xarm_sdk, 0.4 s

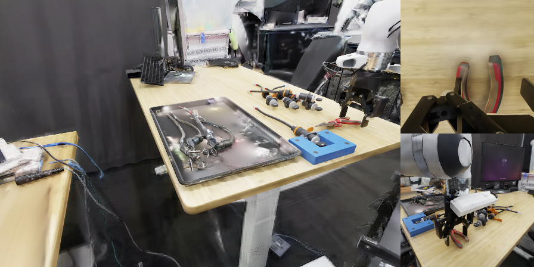R 371 -271 19, 0 -1 -100, -93 38 0, 75. Camera 206 534 346, 66 -58 -48, -67 -74 -3
arm.set_servo_cartesian([371.2, -271.1, 19.0, -179.8, -0.3, -112.0])
arm.set_gripper_position(714)

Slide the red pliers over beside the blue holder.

arm.set_servo_cartesian([383.8, -272.9, 16.0, -179.9, -0.1, -111.8])
arm.set_gripper_position(718)
